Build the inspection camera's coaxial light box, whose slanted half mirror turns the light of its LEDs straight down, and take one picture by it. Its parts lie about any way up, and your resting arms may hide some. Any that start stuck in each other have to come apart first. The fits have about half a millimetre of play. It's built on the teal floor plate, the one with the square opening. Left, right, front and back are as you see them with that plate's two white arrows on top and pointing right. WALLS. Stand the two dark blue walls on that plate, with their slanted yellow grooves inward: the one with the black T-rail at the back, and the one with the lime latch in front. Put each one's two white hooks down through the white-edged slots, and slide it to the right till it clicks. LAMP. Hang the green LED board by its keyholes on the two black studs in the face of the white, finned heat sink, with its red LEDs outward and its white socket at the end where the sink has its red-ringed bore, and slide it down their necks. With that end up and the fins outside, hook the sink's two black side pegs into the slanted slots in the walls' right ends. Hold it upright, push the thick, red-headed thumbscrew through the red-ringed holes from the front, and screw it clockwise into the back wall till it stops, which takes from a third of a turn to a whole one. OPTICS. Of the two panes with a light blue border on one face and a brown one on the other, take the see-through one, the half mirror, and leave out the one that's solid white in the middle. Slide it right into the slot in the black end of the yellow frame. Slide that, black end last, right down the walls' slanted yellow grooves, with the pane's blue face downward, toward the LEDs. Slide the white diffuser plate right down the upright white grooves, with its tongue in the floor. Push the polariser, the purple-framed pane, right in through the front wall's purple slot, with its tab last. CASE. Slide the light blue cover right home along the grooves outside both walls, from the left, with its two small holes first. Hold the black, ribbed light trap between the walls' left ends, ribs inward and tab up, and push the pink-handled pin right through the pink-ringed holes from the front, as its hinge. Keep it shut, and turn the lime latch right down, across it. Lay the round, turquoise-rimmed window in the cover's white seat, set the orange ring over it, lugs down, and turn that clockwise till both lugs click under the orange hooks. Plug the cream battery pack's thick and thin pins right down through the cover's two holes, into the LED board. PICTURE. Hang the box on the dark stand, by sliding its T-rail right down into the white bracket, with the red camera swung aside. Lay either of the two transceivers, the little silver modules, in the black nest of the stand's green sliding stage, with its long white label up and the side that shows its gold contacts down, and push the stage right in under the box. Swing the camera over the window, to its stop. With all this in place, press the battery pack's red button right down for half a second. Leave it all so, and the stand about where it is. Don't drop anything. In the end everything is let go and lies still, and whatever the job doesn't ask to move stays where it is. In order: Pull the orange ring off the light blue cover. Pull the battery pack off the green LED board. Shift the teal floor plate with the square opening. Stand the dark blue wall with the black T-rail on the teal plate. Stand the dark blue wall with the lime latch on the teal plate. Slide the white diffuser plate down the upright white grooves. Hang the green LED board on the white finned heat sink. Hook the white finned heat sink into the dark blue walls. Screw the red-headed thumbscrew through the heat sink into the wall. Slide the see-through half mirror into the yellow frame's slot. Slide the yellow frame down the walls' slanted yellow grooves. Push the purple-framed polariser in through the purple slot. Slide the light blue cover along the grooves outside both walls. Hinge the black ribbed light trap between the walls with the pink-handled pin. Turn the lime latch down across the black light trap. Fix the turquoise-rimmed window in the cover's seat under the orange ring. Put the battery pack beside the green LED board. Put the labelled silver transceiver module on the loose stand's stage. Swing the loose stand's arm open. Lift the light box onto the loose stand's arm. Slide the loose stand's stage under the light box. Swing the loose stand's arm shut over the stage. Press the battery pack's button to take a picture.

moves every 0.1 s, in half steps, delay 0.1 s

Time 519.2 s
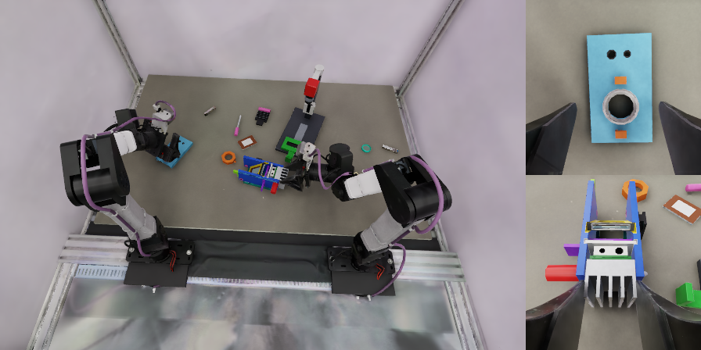C561 R520700362407525527527500596050 L418709395536571560585502447087

L501534488
L503538486494496496500
L503538484494496496500
L503536484494496496500
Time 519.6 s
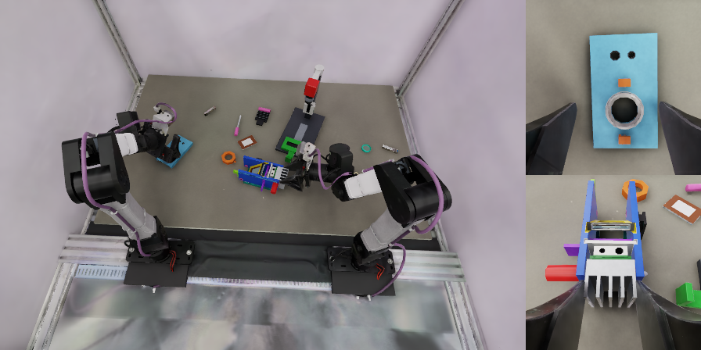C561 R520700362407525527527500596050 L418712396535571561585503448087

L503530482494498496500
L503526482494498496500
L505526478492498496500
L505526478490498496500
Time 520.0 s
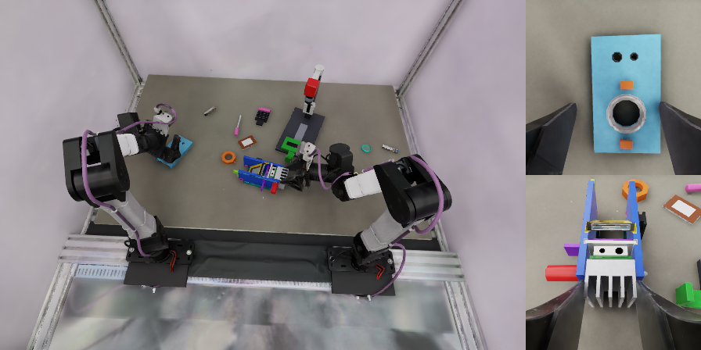C561 R520700362407525527527500596050 L418712396535570562585504448087

L505526476490498496500
L505526476490498496500
L505526476490498496500
L505526476490500498500
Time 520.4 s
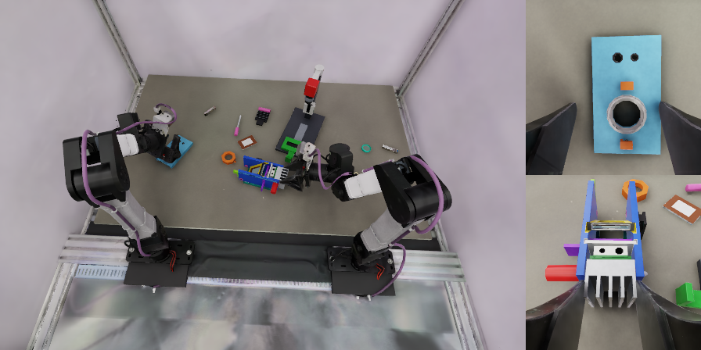C561 R520700362407525527527500596050 L418712396535569563586503449087

L505526478490500500500
L505524478490500500500
L505524476488500501500
L503524476488500501500
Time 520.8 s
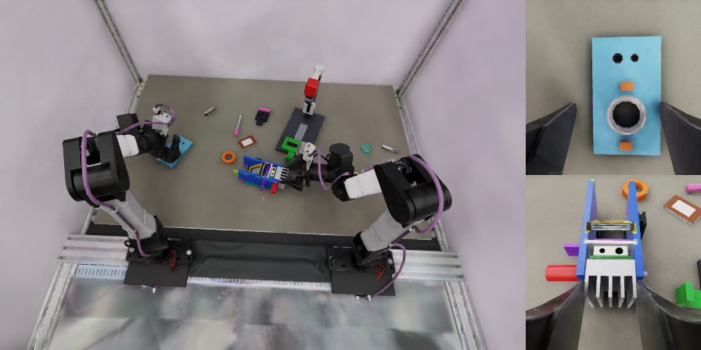C561 R520700362407525527527500596050 L418712397536568564586503449087

L503526476488500501500
L505530470488500501500
L506534466488500501500
L506538464488500501500
L508542460486502501500
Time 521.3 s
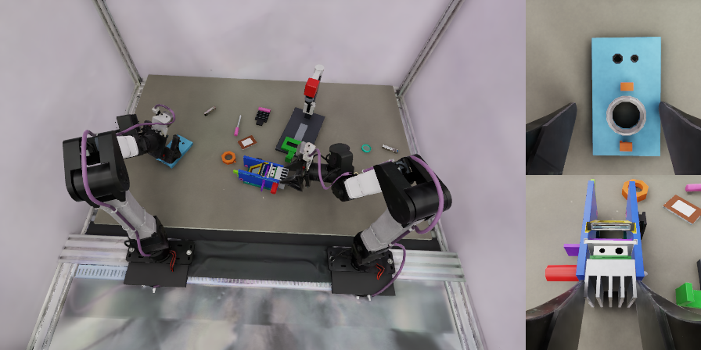C561 R520700362407525527527500596050 L418712396536567565586503449087

L508546456484500503500
L508552452482500503500
L508552450480500503500
L506554450478500503500
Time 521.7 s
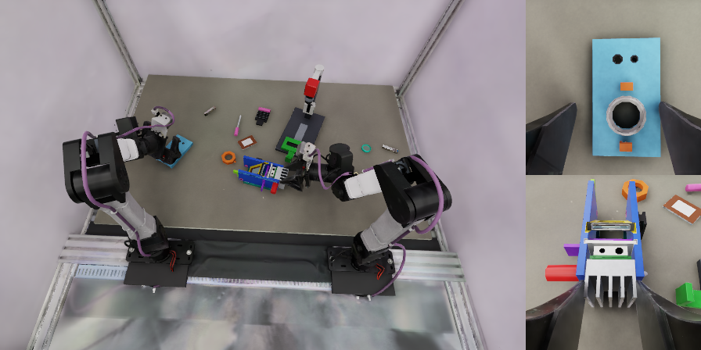C561 R520700362407525527527500596050 L418712396536564567586505449087

L506554452476500503500
L506554450474500503500
L506554450474500503500
L506554450474500503500
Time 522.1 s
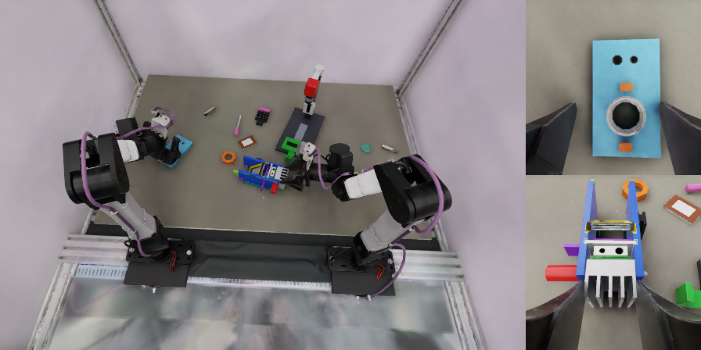C561 R520700362407525527527500596050 L418712397537563568586505449087

L506554450474500503500
L506554450474500503500
L506554450474500503500
L506554450474500503500
L506554450474500503500
L506554450474500503500
L506554450474500503500
L506554450474500503500
L500500500500500500500
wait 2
L502504498
L502498498
L502494498
L502494492492500502500
L501496486486500503500
L501496484484500503500
L503498480480500503500
L505498476476502505500
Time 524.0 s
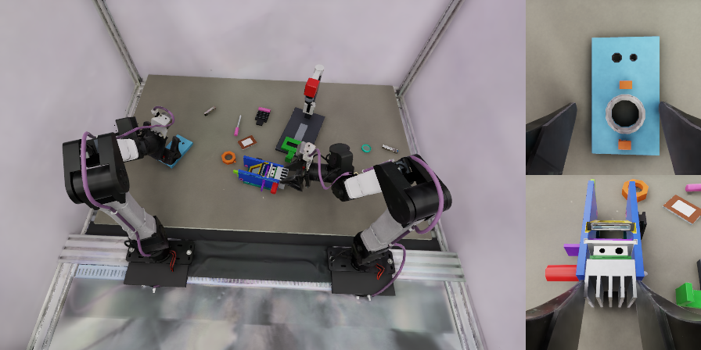C561 R520700362407525527527500596050 L418712395536567565586503450087

L505496478480502505500
L505496482484504505500
L504490490492504502500
L504480506
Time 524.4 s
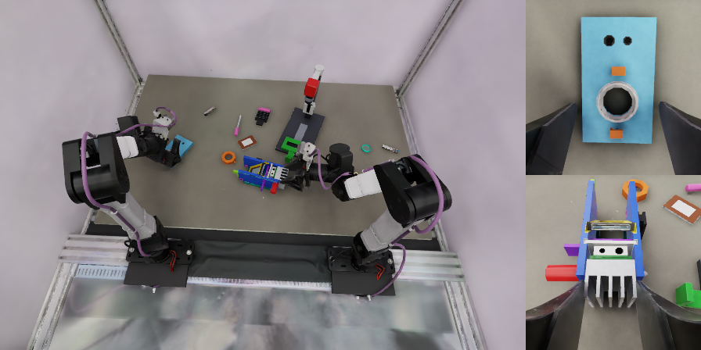C561 R520700362407525527527500596050 L418715391535574558587498451087

L503474516506506502500
L503472520508506502500
L503472520510504502500
L505476516508504502500
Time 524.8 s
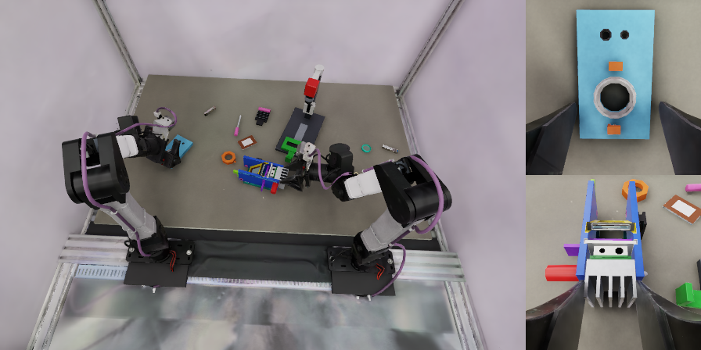C561 R520700362407525527527500596050 L418714392535574557586499449088

L504484508506502500500
L502486508
L500486506
L500488506
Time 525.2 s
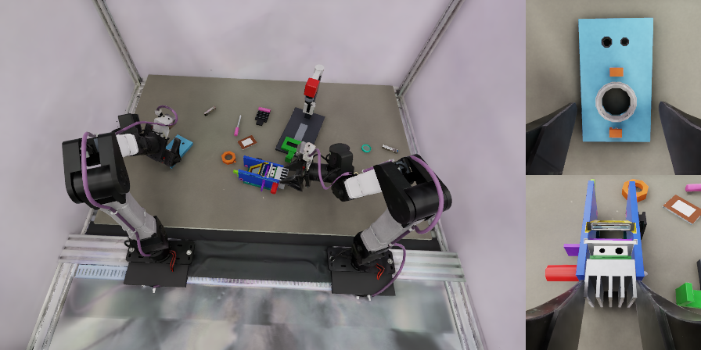C561 R520700362407525527527500596050 L418713392535574558586500449088

L500490504
L500496502
L500498502
hold
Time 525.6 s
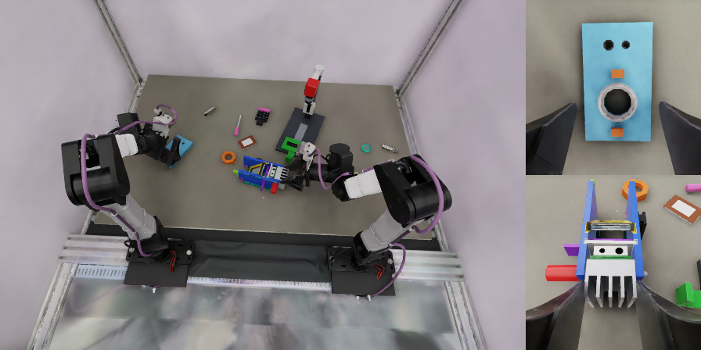C561 R520700362407525527527500596050 L418712392535573559586500449088

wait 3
L500506502
L500512502
L500518500
L500524500
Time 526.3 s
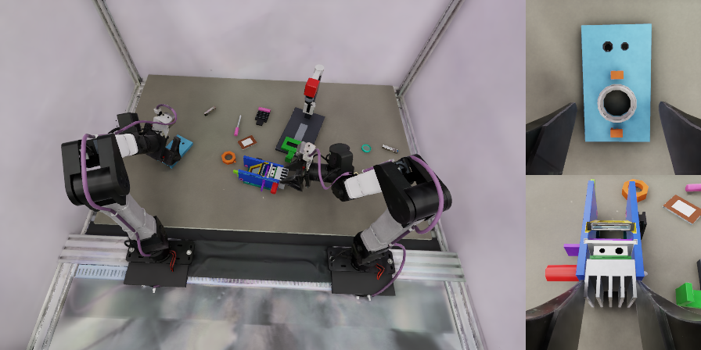C561 R520700362407525527527500596050 L418712393535572559586501448088

L500530498
L502538492
L501540488494500498500
L503540484492500498500
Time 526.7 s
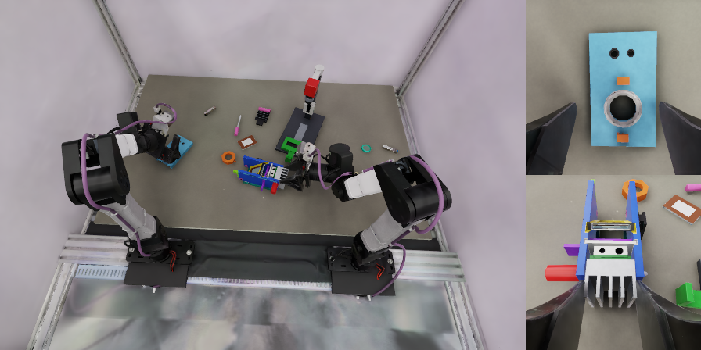C561 R520700362407525527527500596050 L418711395535571562586503448088

L505538482490500498500
L505536482490500498500
L505536482490500498500
L503536482490500498500
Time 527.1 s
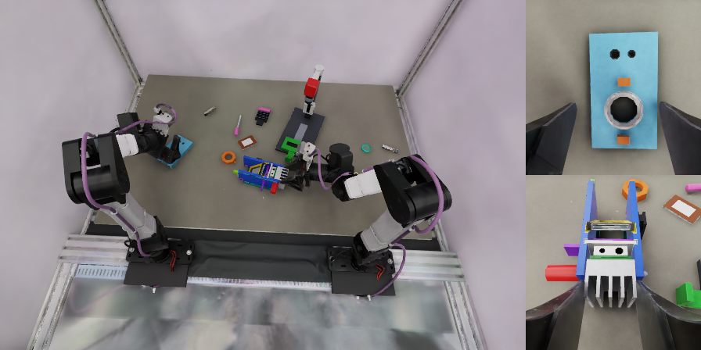C561 R520700362407525527527500596050 L418712395535571562586503448088

L503532482492500498500
L501520486
L500506496
hold
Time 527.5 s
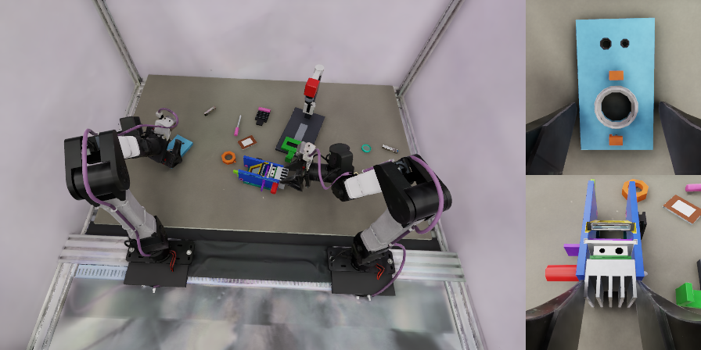C561 R520700362407525527527500596050 L419716393536573559586500448088

hold
L498500500500500500472
L498500500500500500472
L500500500500500500479
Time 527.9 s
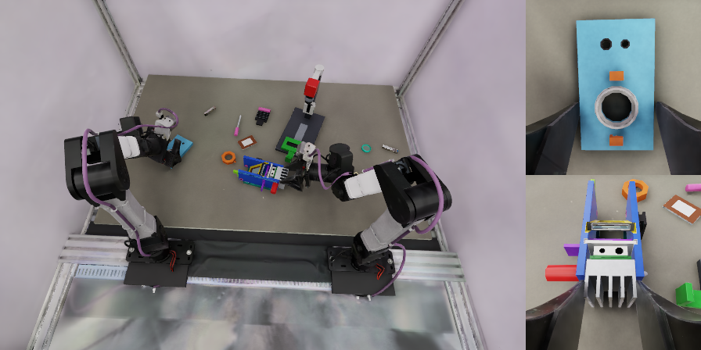C561 R520700362407525527527500596050 L419716393536573559585500448073

L500500500500500500488
L500500500500500500487
L500500500500500500487
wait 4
L500480500
L500462500
L510450500498510502490
L518440501496518504490
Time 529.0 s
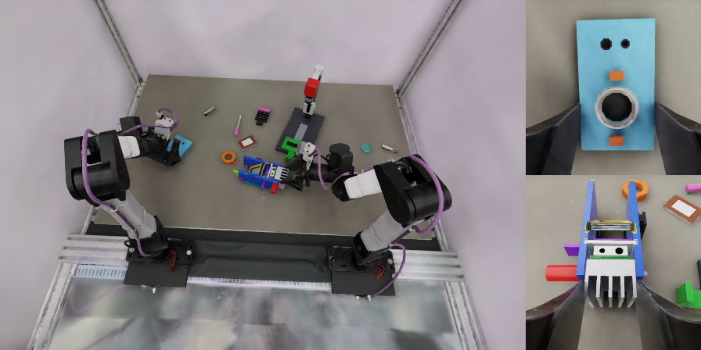C561 R520700362407525527527500596050 L419716392536573557585499448073

L530432503496530506490
L542430504498542508490
L554438493496550508490
L559444487494554506490
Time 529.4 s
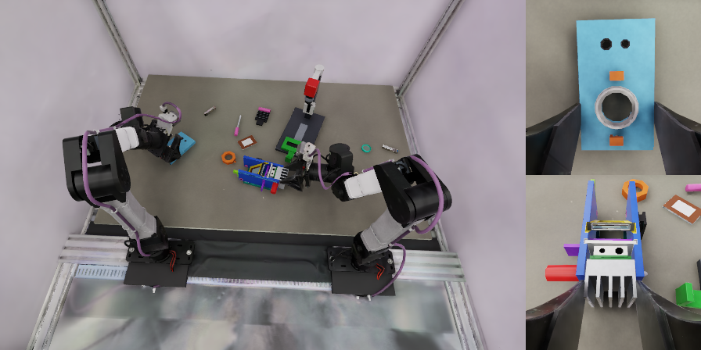C561 R520700362407525527527500596050 L423709394541576550576502435073

L561458479494556504490
L561468477492558502490
L563478473492558500490
L565486471490558500490
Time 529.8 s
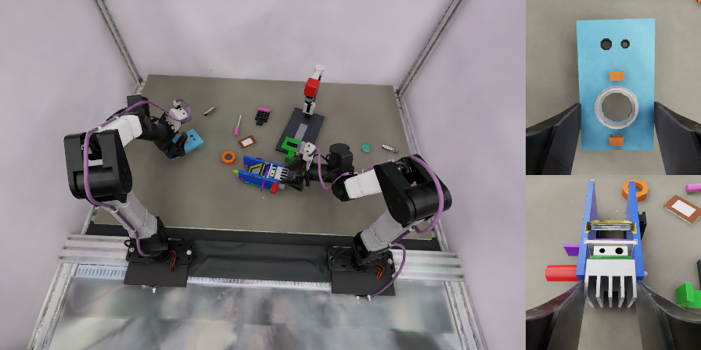C561 R520700362407525527527500596050 L430704394549579537556504418073

L565484469490558498490
L565478469492558496490
L565474469492558494490
L564472465494558492490
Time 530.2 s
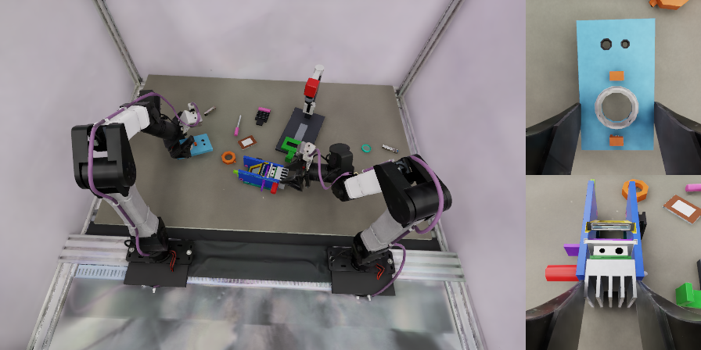C561 R520700362407525527527500596050 L439703392556580521532503405073

L566472459492558490490
L568470457491558488490
L568474455491558486490
L568478453491558484490
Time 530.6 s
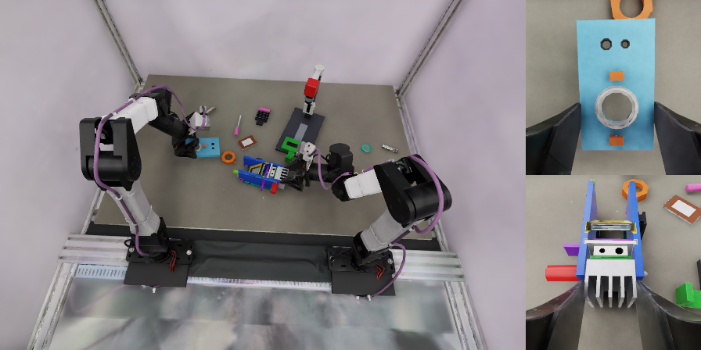C561 R520700362407525527527500596050 L448701390561579505505503400073

L566486449491554482490
L558490449489546484490
L552490454489538484490
L536486464491526486490
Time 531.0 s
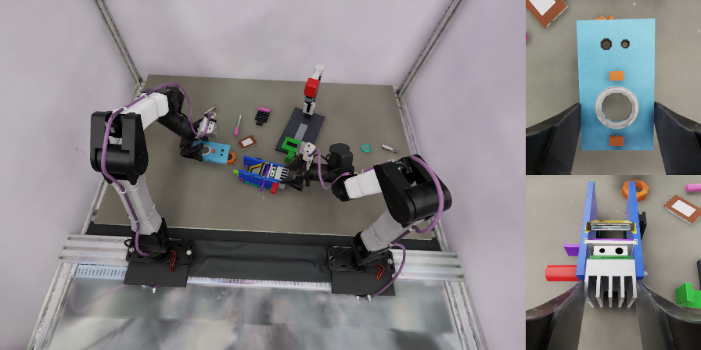C561 R520700362407525527527500596050 L456702386563577489481502402073

L533482470491518488490
L529480473492512490490
L531480475492508492490
L531482475490506492490
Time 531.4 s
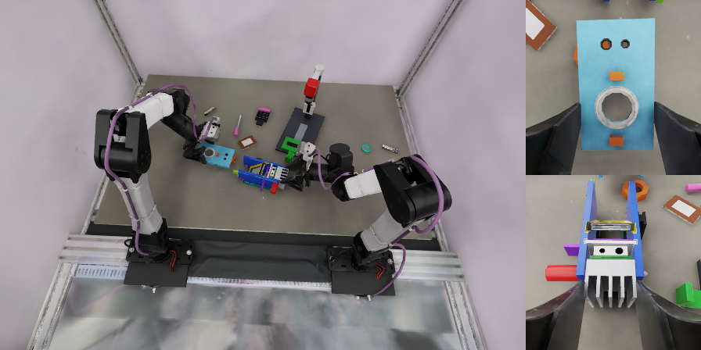C561 R520700362407525527527500596050 L459702384564575484473503404073

L529482475490506492490
L529484477490504492490
L525484477490502492490
L521484479490502494490
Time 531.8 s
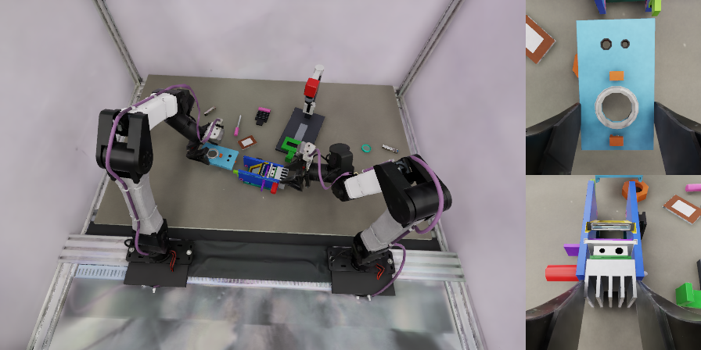C561 R520700362407525527527500596050 L462702383564575482470503405073

L515486481490500494490
L511486483490500494490
L509486484490498494490
L509486484490498494490
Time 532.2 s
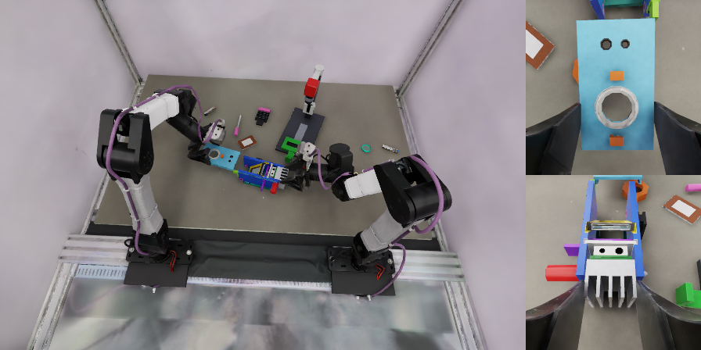C561 R520700362407525527527500596050 L463702382564574482469503405073

L509486484490498494490
L507488486492500496490
L507488488492498496490
L508490490494500496490
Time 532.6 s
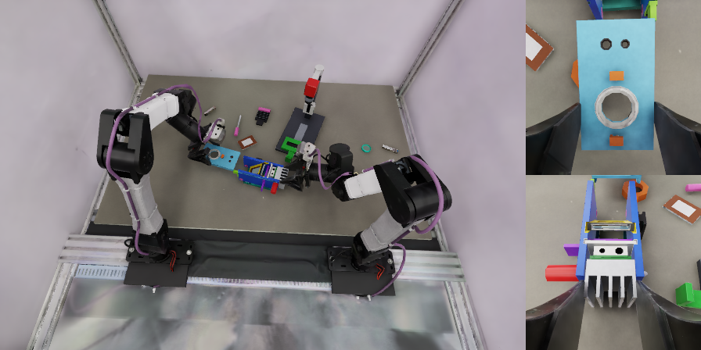C561 R520700362407525527527500596050 L463701382565574481469502405073

L508494492496500496490
L508494494
L506496496
L506496496
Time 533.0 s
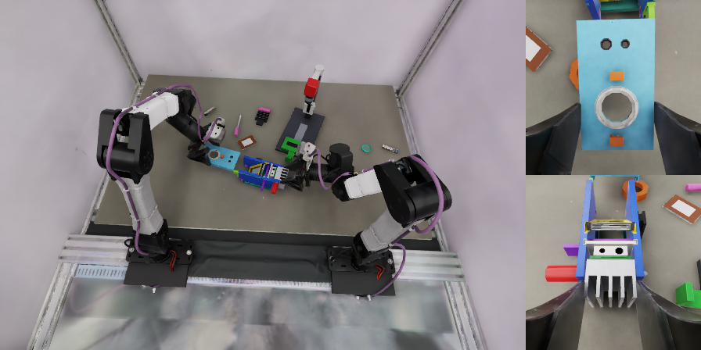C561 R520700362407526527527500596050 L463701381565573480469501405073

L506498496
L506498496
L506498496
L506498496
L506498498
L506498498
L506498498
L506498498
L504498498
L504498498
L510496494498498496490
L514496489496496494490
L517494485496496492490
L521494481494494490490
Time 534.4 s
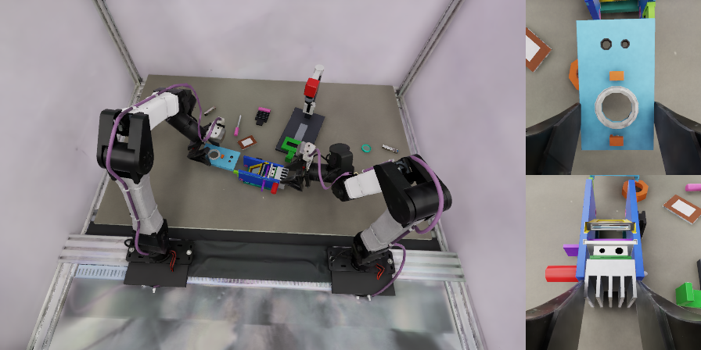C561 R520700362407525527527500596050 L463701381565573480470500405073

L521492481496496490490
L521492483498496490490
L521492485498498490490
L521492487498500490490
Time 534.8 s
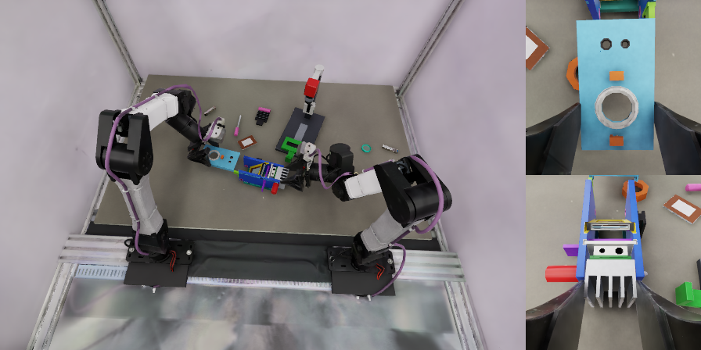C561 R520700362407525526527500596050 L463701380565573481472499404073

L521492487498500490490
L521492487498500490490
L521492487498500490490
L521492487498500490490
L521492487498500490490
L521492487498500490490
L521492487498500490490
L521492487498500490490
L521492487498500490490
L521492487498500490490
L523492485498500490490
L525492483498498490490
L525492483498498490490
L525492483498498490490
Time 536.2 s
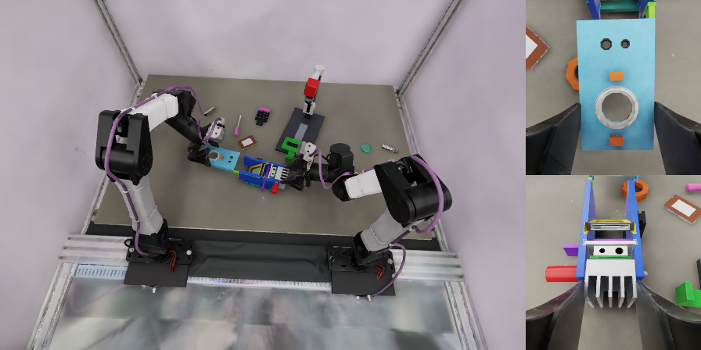C561 R520700362407525526527500596050 L463701380565573481473499404073

L525492485498500490490
L525492485498500490490
L525492485498502490490
L525492485498502490490
L525492485498502490490
L525492485498502490490
L525492485498502490490
L525492485498502490490
L525492485498502490490
L525492485498502490490
L525492485498502490490
L525490483498500490490
L525488479498500490490
L525488479498500490490
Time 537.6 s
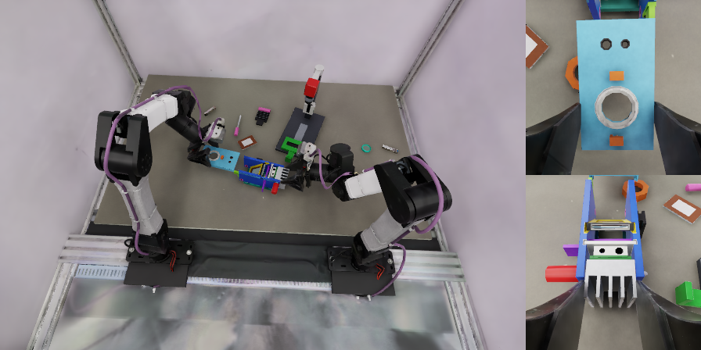C561 R520700362407525526527500596050 L463701380565574482474499403073

L525488479498502490490
L525488481496502490490
L525488481496502490490
L525488481496502490490
L525488481496502490490
L525488481496502490490
L525488481496502490490
L525488481496502490490
L525488481496502490490
L525488481496502490490
L525488481496502490490
L525488481496502490490
L525488479496502490490
L525488479496502490490
L523488479496502490490
L525488479496502490490
L525488479496502490490
L525488479496502490490
L523488479496502490490
L523488479496502490490
L525488479496502490490
L525488479496502490490
L525488479496502490490
L525488479496502490490
L523488479496502490490
L525488479496502490490
L525488479496502490490
L523486477496502490490
L523484475496502490490
L523484475496502490490
L523484475496502490490
L523484475496502490490
L523484475496502490490
L523484475496502490490
L523484475496502490490
L523484475496502490490
L523484475496502490490
L523484475496502490490
L523484475496502490490
L523484475496502490490
L523484475496502490490
L523484475496502490490
L521484475496502490490
L521484475496500490490
L521484475496500490490
L521484475496500490490
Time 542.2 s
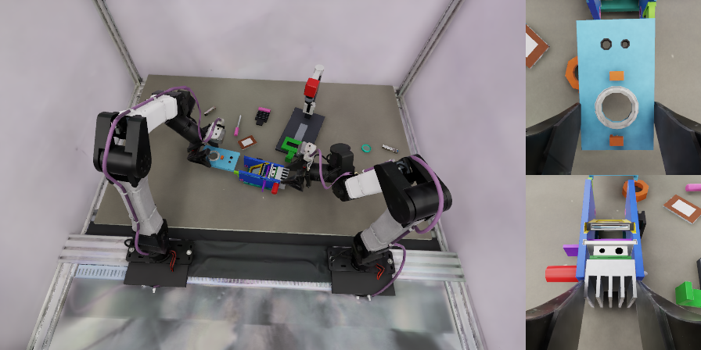C561 R520700362407525526527500596050 L463701380565574483474500403073

L521484475494500490490
L521484475494500490490
L521484475494500490490
L521484475494500490490
L521484475494500490490
L521484475494500490490
L521484475494500490490
L521484475494500490490
L521484475494500490490
L521484475494500490490
L521484475494500490490
L513488479494502490490
L505490484494502490490
L498492490494502490490
L492496492494502490490
L492496494494502490490
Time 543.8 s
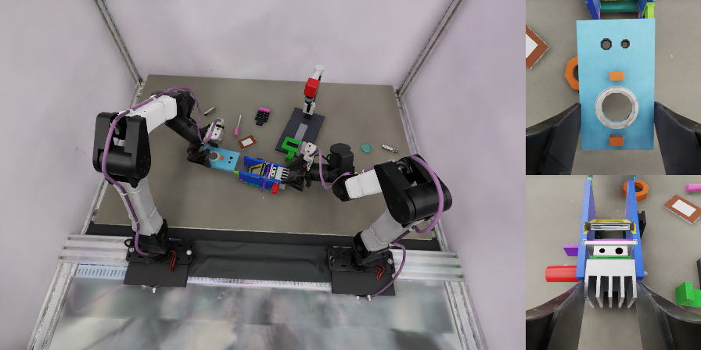C561 R520700362407525526527500596050 L462700379566572482474500403073

L494496498496502494490
L486498509
L475504519511502512490
L469508523515502513490
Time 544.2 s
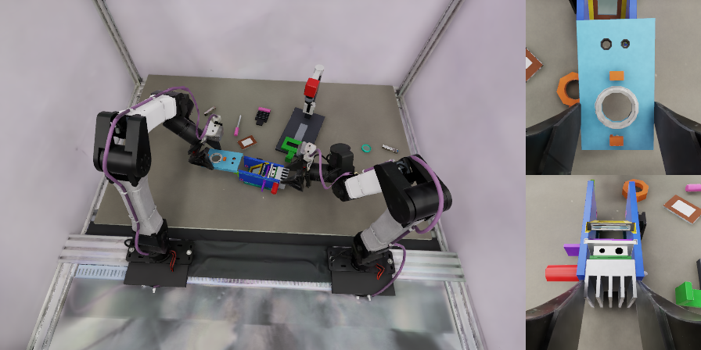C561 R520700362407525526527500596050 L466697375574563477475494403073

L471514523515504515490
L475516521515504517490
L479518521517504517490
L483520521517504519490
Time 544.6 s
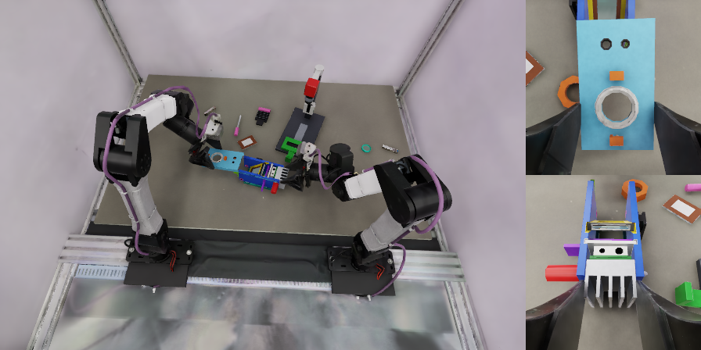C561 R520700362407525527527500596050 L467697375574562476474494404073

L479520523517502519490
L473520527517500519490
L467520530517500517490
L465520530519500517490
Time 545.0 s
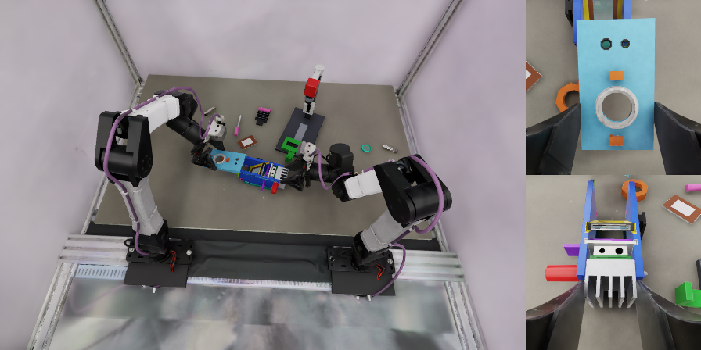C561 R520700362407525527527500596050 L469696374574562475473493404073

L465520530519500517490
L465520530519500519490
L467520528517500519490
L467520522515500519490
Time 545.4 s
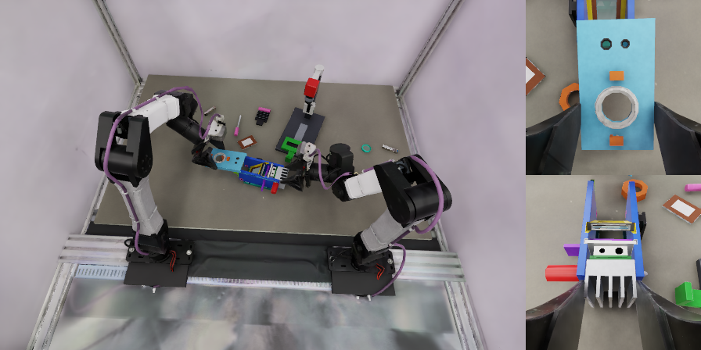C561 R520700362407525527527500596050 L469697376574563476473496404073

L469518515511500518490
L472514509507500516490
L478508503505500512490
L486504501502500508490
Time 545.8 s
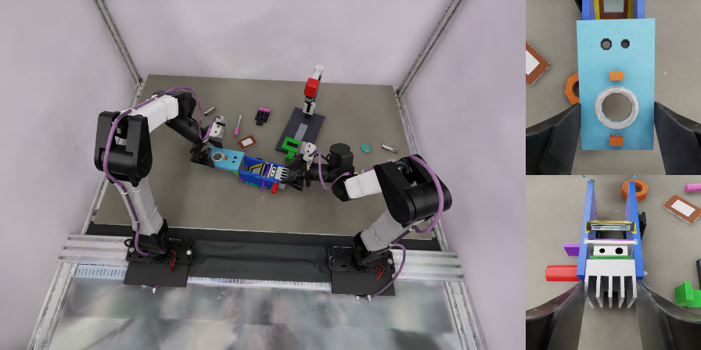C561 R520700362407525527527500596050 L465699378570569479473498404073

L492500498
L498498498
hold
hold
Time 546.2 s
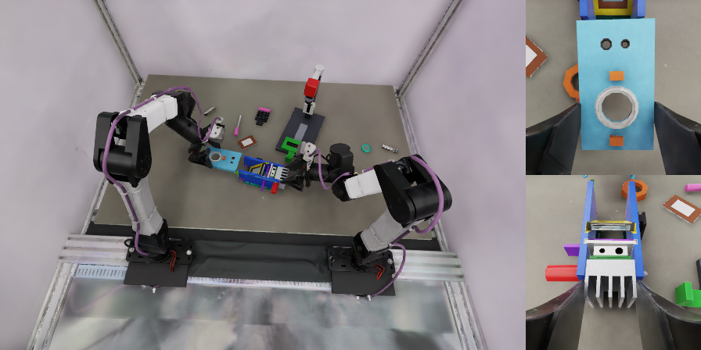C561 R520700362407525527527500596050 L464699378569570480474498404073

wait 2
L506502502500502500490
L512504503
L514506507
L514504507
L512504507
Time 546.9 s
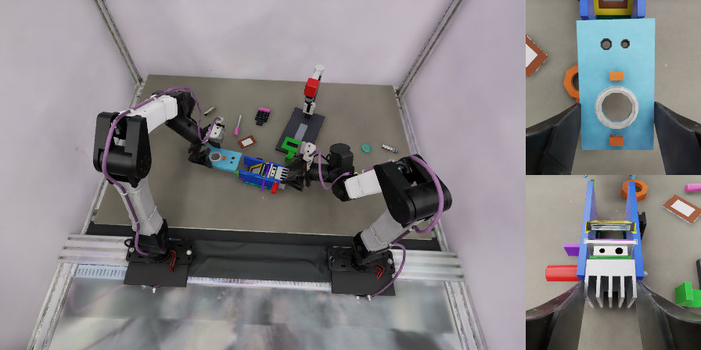C561 R520700362407525527528500596050 L465699378569570480474499404073

L512504505
L510504506
L510504506
L510504506
L510504506
L508504506
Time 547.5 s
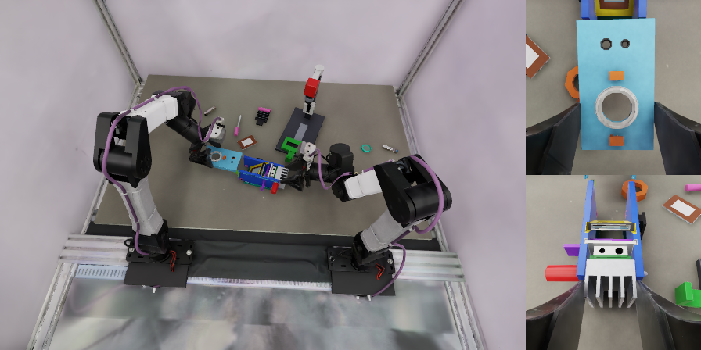C561 R520700362407525527528500596050 L465699378569570480473500404073

L504506504
L502508502
L500508500
hold
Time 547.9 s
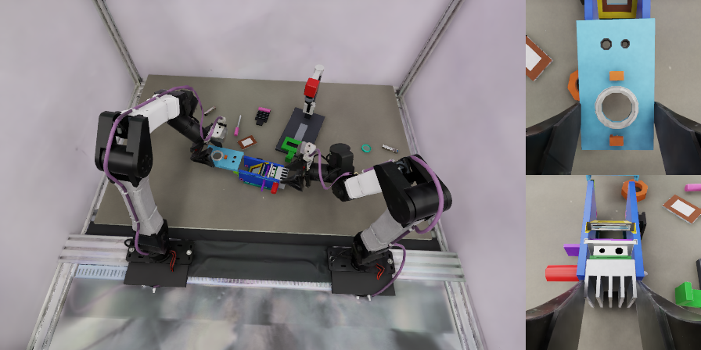C561 R520700362407525527528500596050 L466700379568570480473499404073

hold
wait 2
L504498500502502500490
L508500500
L508500498
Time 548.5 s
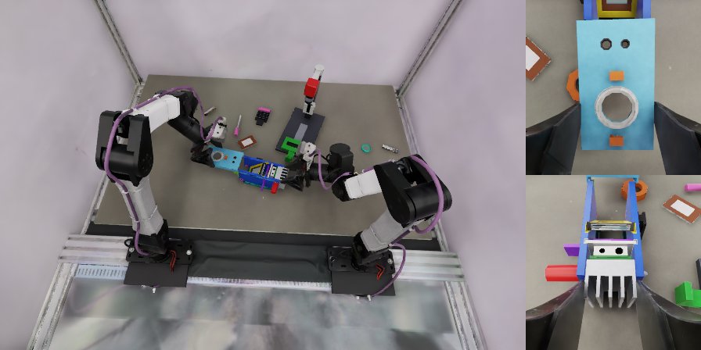C561 R520700362407525527528500596050 L466700379568570480473499404073

L506500500
L504498498
L504498498
L504498498
L504498498
L504498498
L504498498
L504498498
L504498498
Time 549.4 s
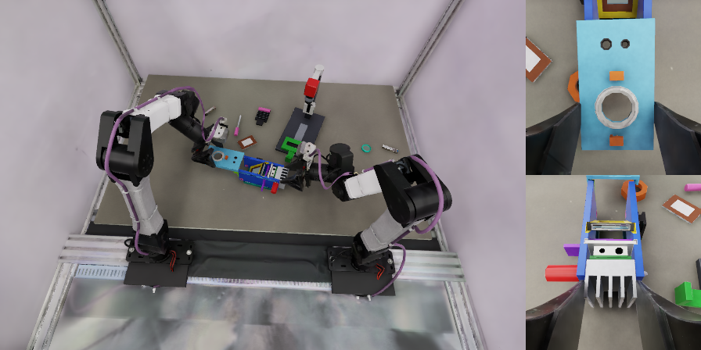C561 R520700362407525527528500596050 L467700379568571480472499404073

L504498498
L502498498
L502498498
L504498498
L506496498500502498490
L504496498
L504496498
L504496498
L504496498
L504496498
L504498498
L504498498
L504498498
L504498498
L504498498
L504498498
L504498498
L504498498
L504498496
L504498496
L504498496
L504498496
L504498496
L504498496
L504498496
L502498496
L502498496
L502498496
L502498496
L504498496
L502498498
L502498496
L502498498
L504498496
L504498496
L504498496
L504498496
L504498496
L504498496
L504498496
L504498496
L504498496
L504498496
L504498496
L504498496
L504498496
L504498496
L504498496
L506498496
L510498494
L510498496
L510498496
L510498496
L508500496
L508500496
L508500496
L508500496
L508500496
L508500496
L508500496
L508500496
L508500496
L508500496
L506500494
L504502492496498498490
L504502490
L505502488
L505502488
L507502488
L507502488
